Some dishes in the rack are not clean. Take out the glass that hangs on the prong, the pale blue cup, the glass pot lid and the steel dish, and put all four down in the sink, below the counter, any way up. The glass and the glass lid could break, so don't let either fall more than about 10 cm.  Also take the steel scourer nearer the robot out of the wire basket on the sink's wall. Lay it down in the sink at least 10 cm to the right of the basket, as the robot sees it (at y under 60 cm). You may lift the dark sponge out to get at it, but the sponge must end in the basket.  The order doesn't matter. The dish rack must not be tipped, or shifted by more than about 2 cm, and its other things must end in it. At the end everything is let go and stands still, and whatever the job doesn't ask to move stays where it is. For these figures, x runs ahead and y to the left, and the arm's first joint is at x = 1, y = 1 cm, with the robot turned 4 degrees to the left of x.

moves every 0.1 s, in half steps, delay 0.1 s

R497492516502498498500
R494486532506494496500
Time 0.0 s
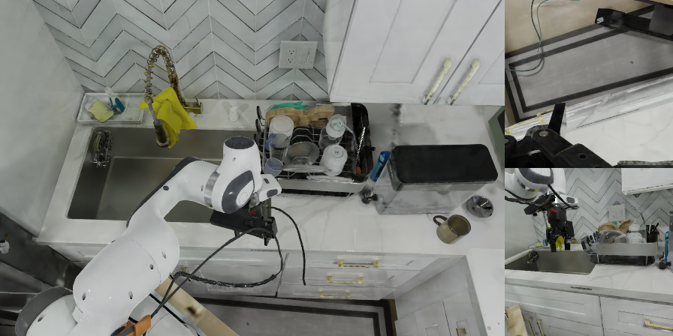C560 R502756338509593465408521534087e432665264

R488468571512488493500
R479450609519482489500
R472436637523476487493
R467430650525476485493
R466434658525476487492
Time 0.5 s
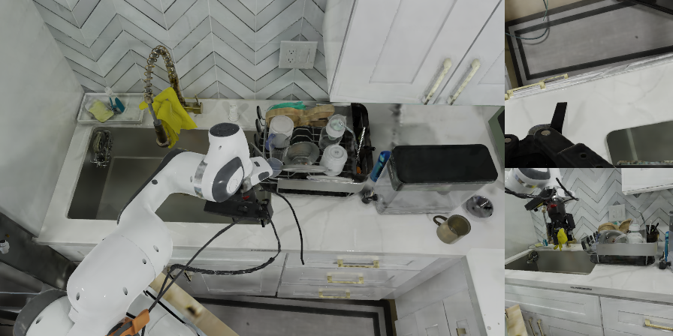C560 R500749352518595475407525526083e432664264

R468440660525476487500
R470450664527476488500
R474460669527476488500
R478478671527476486500
R481490671525476484500
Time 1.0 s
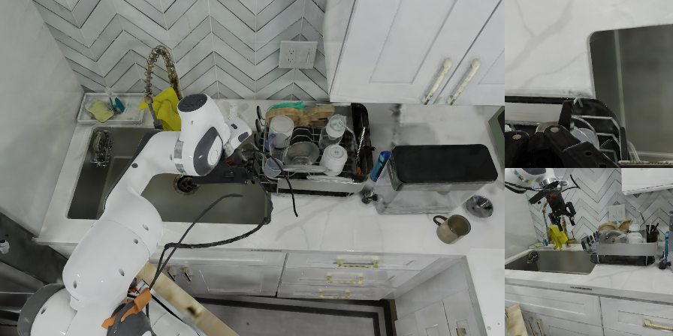C560 R494739380530595497406530514077e434664270

R488512668525476482500
R492530662523476483500
R495536640521480485500
R497536620517482487500
R498524590513488491500
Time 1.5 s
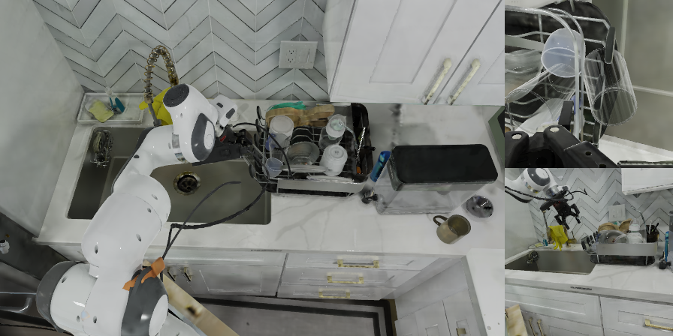C560 R491742408538591517407538504077e439663280

R498514566510492493500
R501502542506498494500
R502496526504500496500
R501494516
R501494512
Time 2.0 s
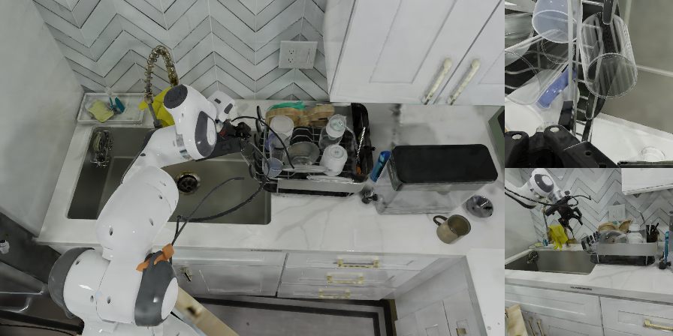C560 R490745417539589523408540501077e442664286

R501496510
R501498510
R501498510
R500500508
R500500504
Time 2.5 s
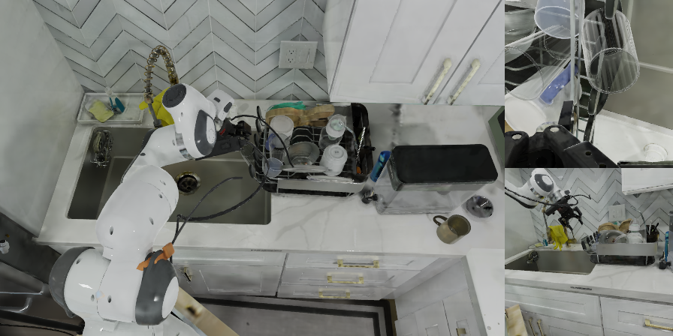C560 R490744418540589524409541502077e442664287

hold
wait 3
R506510498
R512522499
R524548499
R536572500
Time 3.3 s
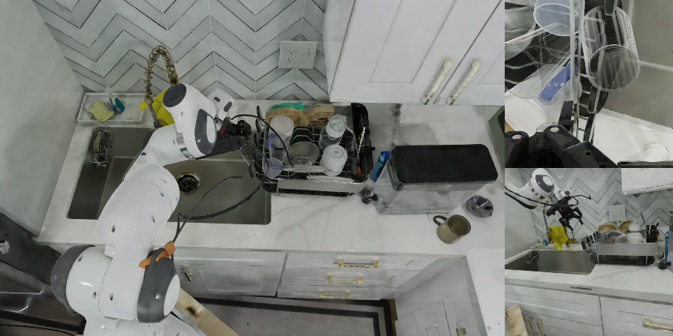C560 R491746419540588524409541502077e444664289

R544586499
R546588497
R542582499
R538574498
R530556498
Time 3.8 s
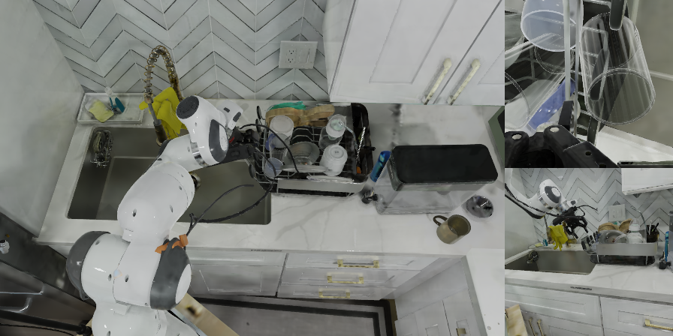C560 R497759421540589524409541501077e447665294

R526542496
R518524493
R515510491
R511504489
R509500489
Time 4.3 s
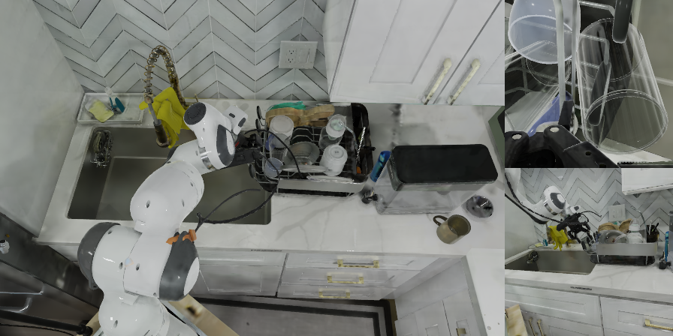C560 R499766422540589524409541501077e450666298

R509500489502500500460
R509500489502500500460
R509500487502500500460
R507500486502500500460
R501502488500500500460
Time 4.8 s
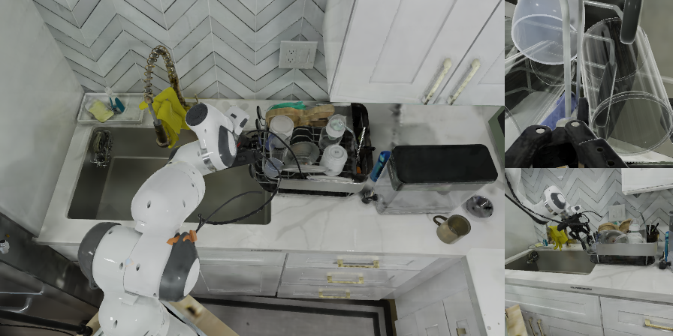C560 R501766422540588525409541502056e450666298

R499502488498500500460
R501502490498500500460
R501502490
R499502490
R498502492
R498502492
R498502492
R498502494
R500502494
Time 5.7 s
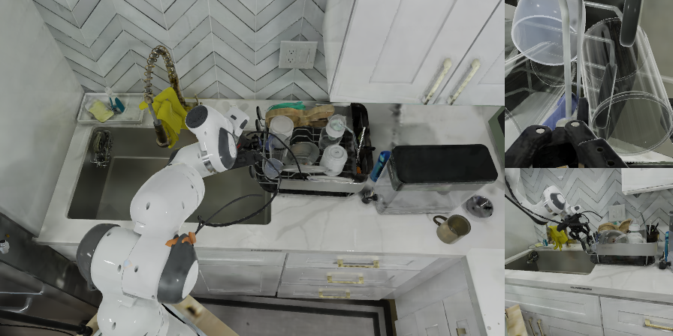C560 R501766421540588525409541502057e450666297

R500502496
R500502496
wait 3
R492486498
R486470497
R470432498
R452394501
R438360504
R429338510
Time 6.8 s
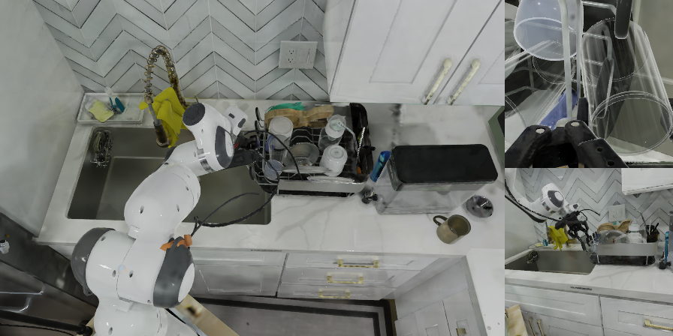C560 R498761419540589524408540503057e448665294

R429350516
R427372520
R420422529502496506490
R412462535501494510490
R413516541503492516490
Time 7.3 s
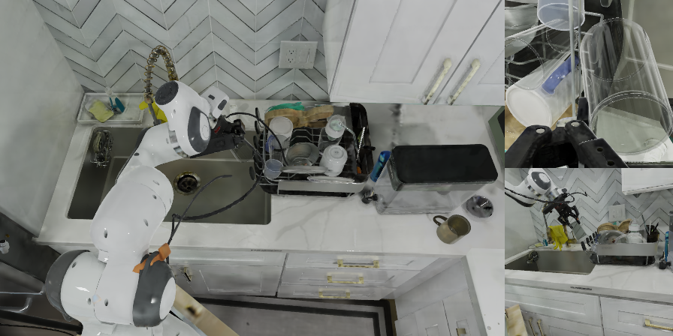C560 R485741418541588524409542502056e441664286

R417554545503492518490
R429596548503492522490
R437624554505490524490
R446642559506490528490
R450648561506492528490
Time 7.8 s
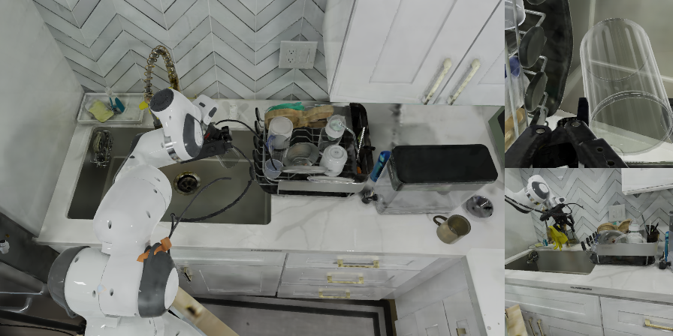C560 R475756419532592523406534496056e442664290

R456646565506492528490
R464644568506492526490
R471642574506492526490
R477642581506492526490
R485642589506490526490
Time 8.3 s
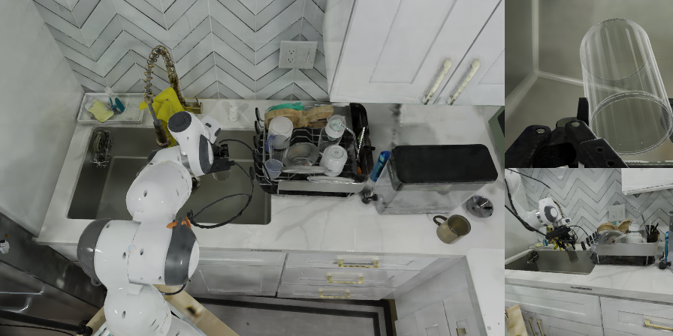C560 R469786424518596524402520491056e450669305

R490642598506490526490
R497640608507490524490
R501642614507490524490
R501642614507492522490
R501642612507494520490
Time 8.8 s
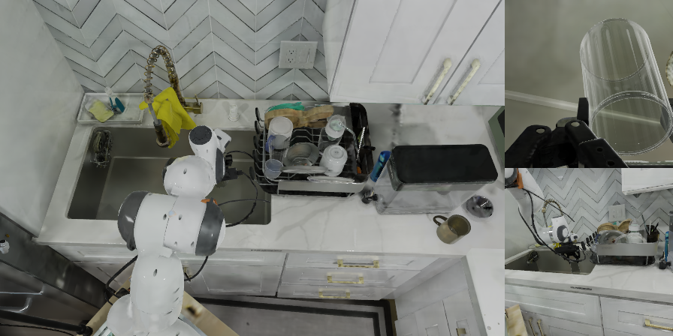C560 R468813431504597523401507485056e461681323

R500622596507496514490
R499602580507498510490
R500576564508500506490
R501556556508500502490
R499530550508498500490
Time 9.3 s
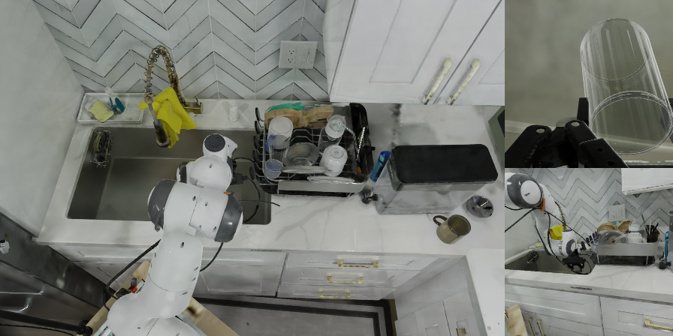C560 R468834438496597523401499484056e469696336

R499514548508498500490
R497504546508498498490
R499500544508498498490
R497500542508500498490
R498502540506500498490
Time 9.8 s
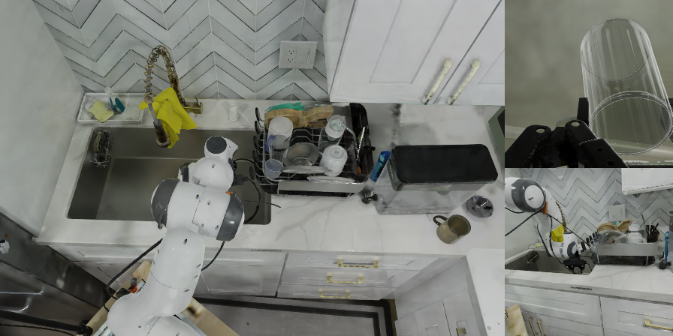C560 R468836439495597523401499484056e470699338

R498504534
R499504524
R501504514
R502502504
hold
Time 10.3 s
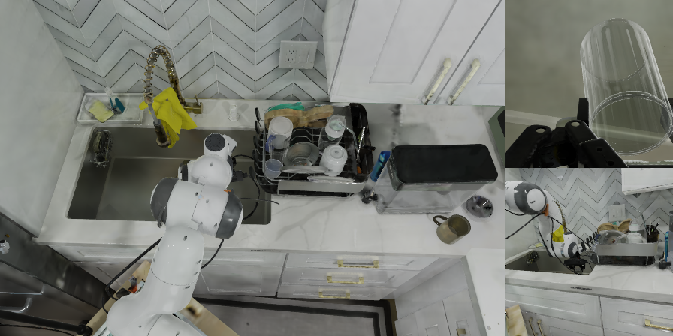C560 R467837444496597526401500483056e469701340

R500498496
R498496496
R498496496
R498496496
R498496496
R498496496
R498496496
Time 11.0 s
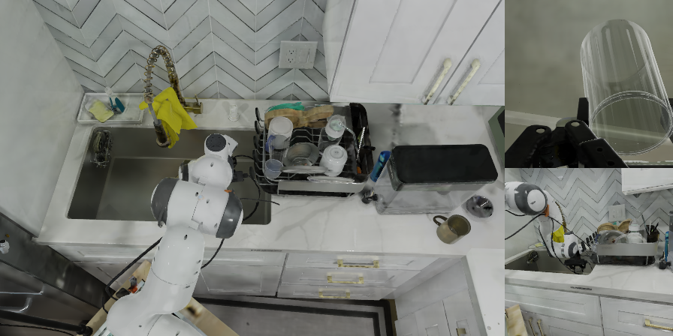C560 R468837444496596526401500484056e469701340

R498496496
R498496496
R498496496
R498496496
R498496496
R498496496
R498498496
R498498496
R498500496
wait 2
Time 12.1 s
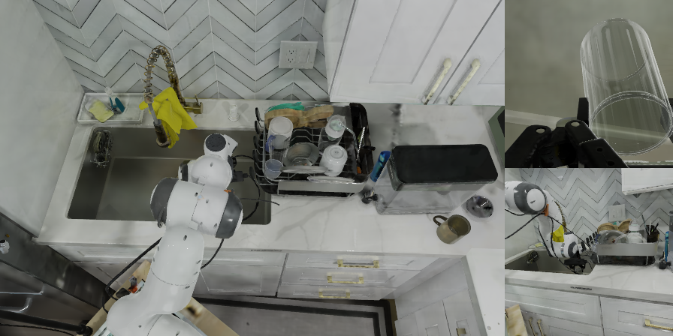C560 R468837444496597526401500484056e469701340

hold
R500492500500500500518
R500484498500500500518
R499450490500502502517
R497418480500504502510
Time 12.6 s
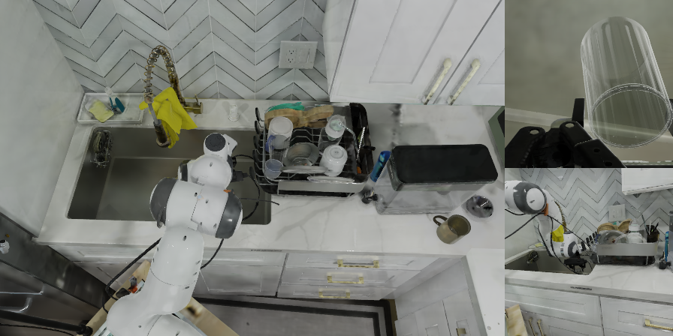C560 R467835444496596526401500484067e468699339

R487392451500516506495
R480380427497524510492
R472376402495534512486
R467378390495540514492
R475378382495546514487
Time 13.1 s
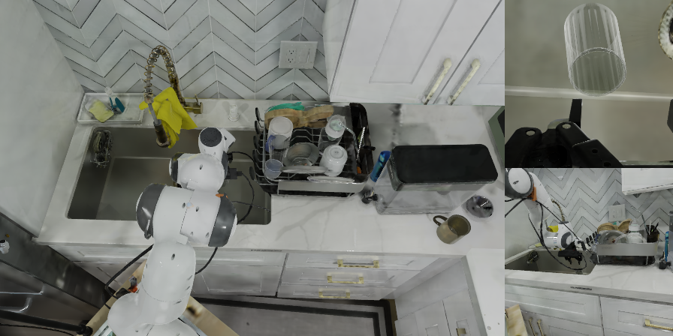C560 R462813438493595530400493499058e463684325

R485378381497548514494
R505376382497550514493
R521374383497550514500
R535372388497550512500
R545370393499546512500
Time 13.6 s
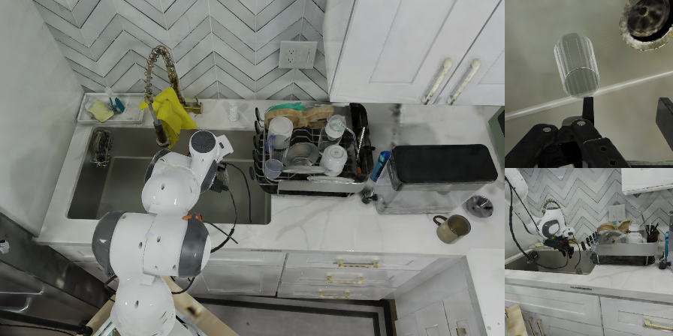C560 R461793421492594532405483527050e452669305

R552370399501544512500
R558372401501544512500
R570374408501544512500
R577378415501546514500
R589384423503548514500
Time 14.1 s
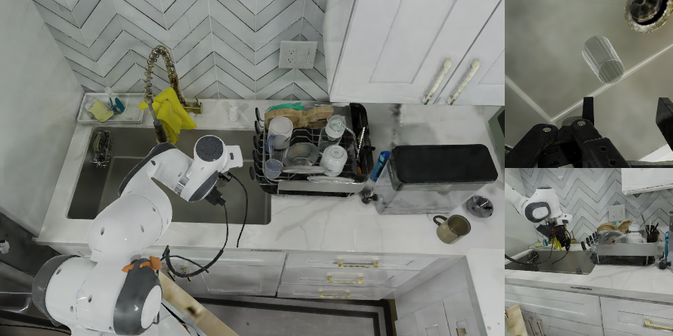C560 R471771404493593535420474553050e435664282

R596390432503550516500
R608402444503552518500
R617410455501552518500
R628418472501552520500
R639424484501550520500
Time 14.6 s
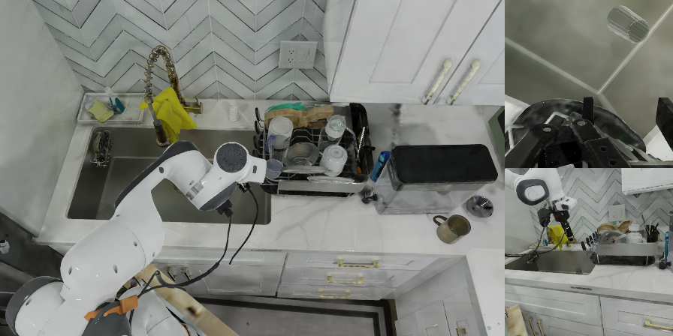C560 R489753392497592540443466575050e426665270

R650436497501548520500
R658446506499548520500
R665458514497546520500
R671466519497546520500
R671472519495542518500
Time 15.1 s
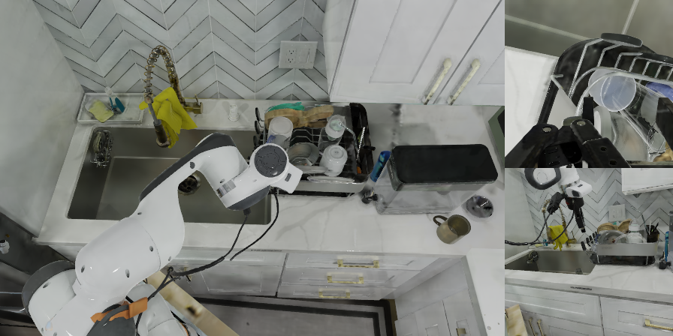C560 R513741388500590544474457586050e430664275

R669474518495540518500
R649478517495534516500
R629482516495530514500
R599490512493522510500
R578496509492514507500
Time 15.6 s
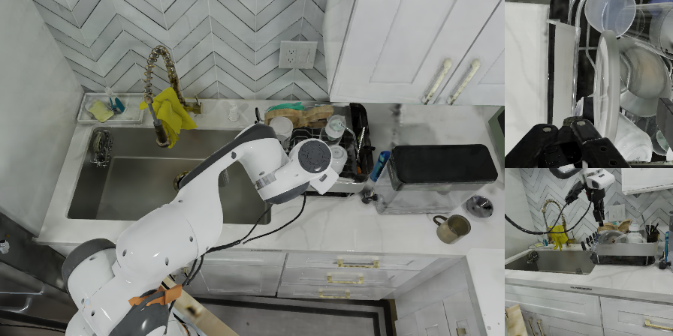C560 R536736390502589546498454589050e443663282

R556500505492508505500
R542502503492504504500
R536504500492504502500
R532506498492502502500
R532506498492502502500
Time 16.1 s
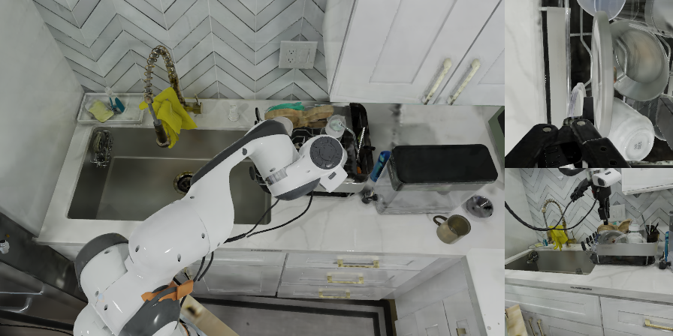C560 R540734391502589546503454589050e448663285

R532506498492502502500
R530504500494502502500
R522502503
R512500503
R504498502
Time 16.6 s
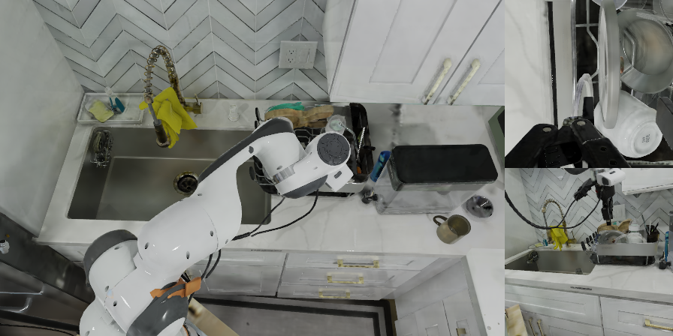C560 R544736391501590543504457590050e451664286

R498496500
R494496500
R494498498
R494500498
R494500498
R494500498
R494500498
R494500498
R494500498
R494500498
R494502498
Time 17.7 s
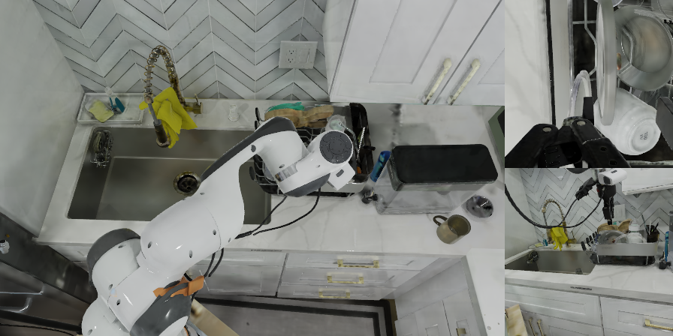C560 R545735391501590543504457590050e452664287

R496502498
R496502500
hold
hold
hold
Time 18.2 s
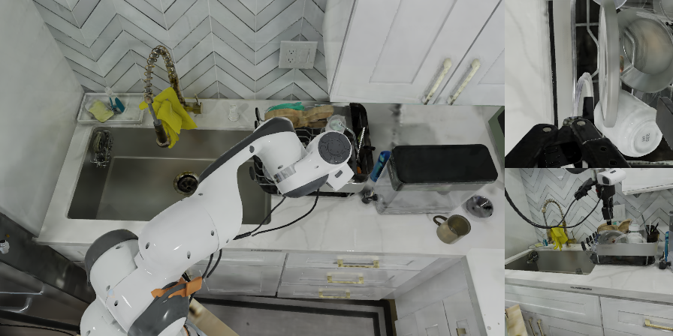C560 R544735391501591542504458590050e451664287

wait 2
R504514506500498498500
R505530510
R509554523500496498500
R512574533
R514586541
R515590547
R516574541502494498500
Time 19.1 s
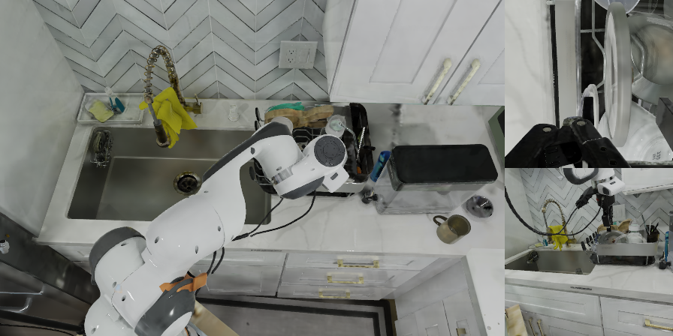C560 R543745393501591542504458591050e453664288

R516558535502494498500
R516534525502496498500
R517516517502496496500
R515506513504496496460
R513502513504496496460
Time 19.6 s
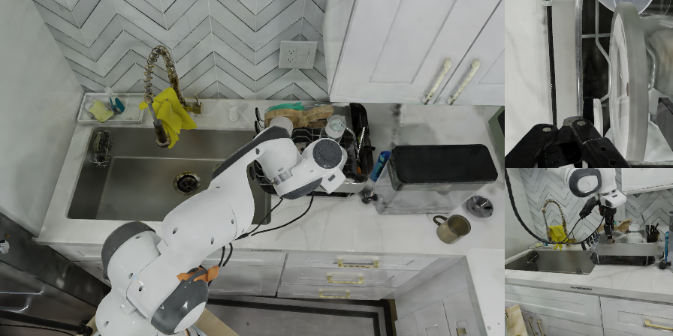C560 R543753397500591541504459591049e458666291

R513502511504496496460
R513502511502496496462
R511502511502496498472
R507504510502496498481
R508506502502498500488
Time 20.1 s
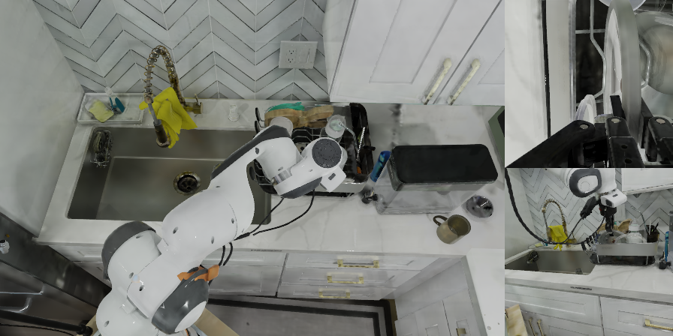C560 R544753398501591542502458591012e458666292

R508506502502498500488
R508506502502498500488
R508506502
R508506502
R508506502
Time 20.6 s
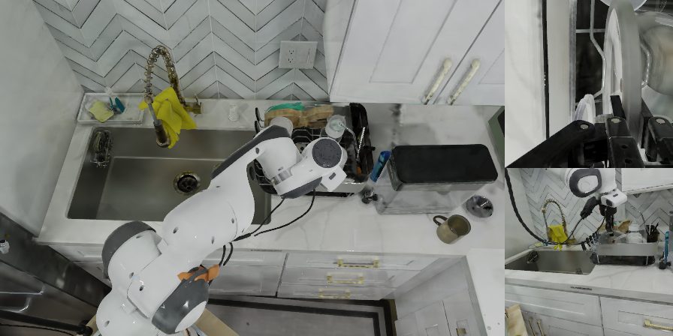C560 R544753398501591542501458591012e458666291

R508506502
R508506502
R508506502
R508506502
R508506502
R508506502
R508506502
R508506502
R508506502
R506492494
R505478488
R504440472
R501404454
R483370443502500504490
R462350438504496504490
R423352449506490504490
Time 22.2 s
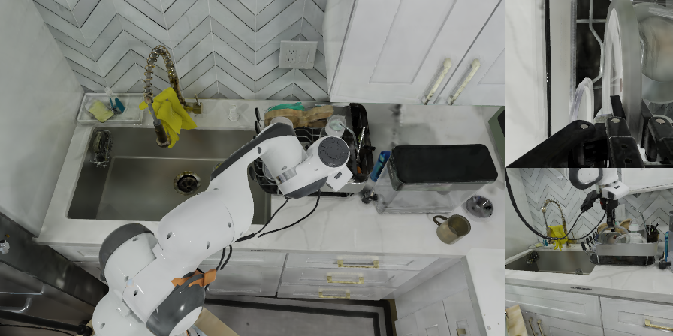C560 R546744394501590543500457590012e455665289

R392362461510484507490
R363386478514480507490
R346406489515478509490
R332432496515478509490
R324448499513478509490
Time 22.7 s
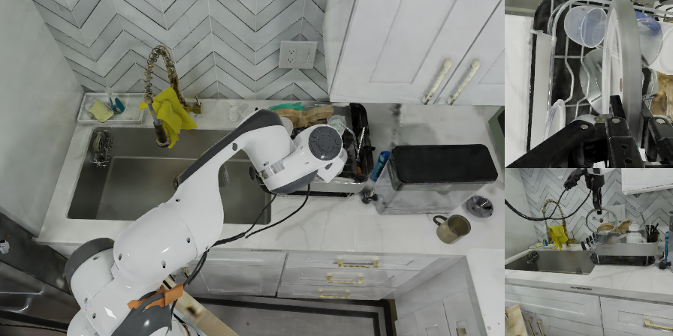C560 R529723392494587548491451587012e443663281

R323468503513478509490
R323484507514480507490
R331514512514482507490
R339538516512484507490
R355564519512488505490
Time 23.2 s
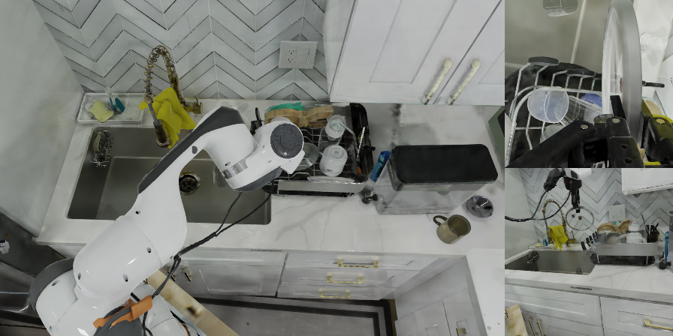C560 R497721398480582553480444580012e431664273

R368582524512490503490
R382594525510494503490
R390602523508496502490
R400606524508496500490
R406608526508496500490
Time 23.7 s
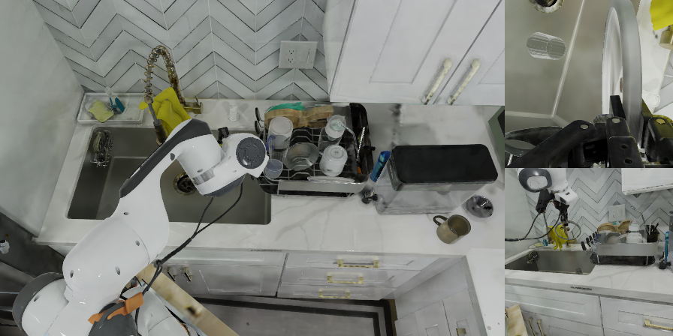C560 R477738405475580555476440576012e429664271

R412612531508494502490
R416616535508494502490
R419618539510492505490
R421618543510490505490
R425620546510488505490
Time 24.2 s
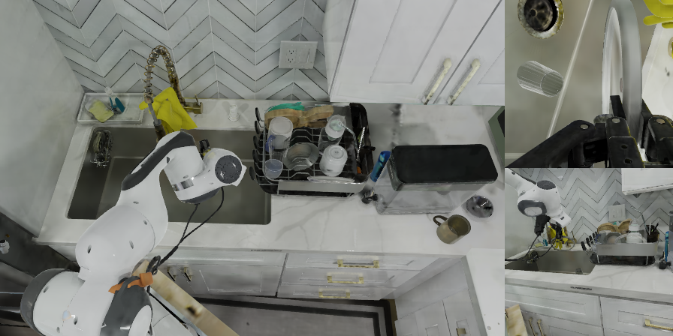C560 R460761411471577557472436572012e434664278

R429620550512488505490
R431620554514484507490
R432618562514482507490
R438618570516480507490
R441620577518478507490
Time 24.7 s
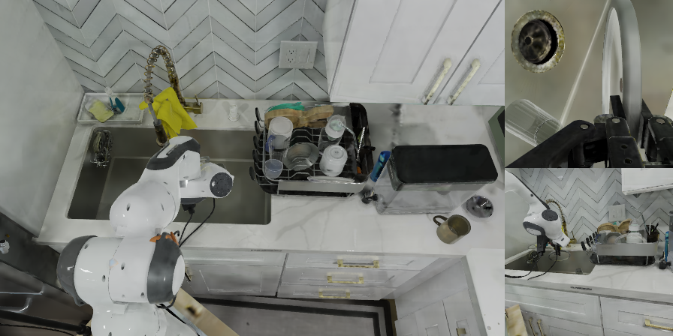C560 R447786417462572558467431564012e445666296

R443624579519478509490
R445626581521476509490
R443626581521474511490
R443624583523474513490
R449620579521476511490
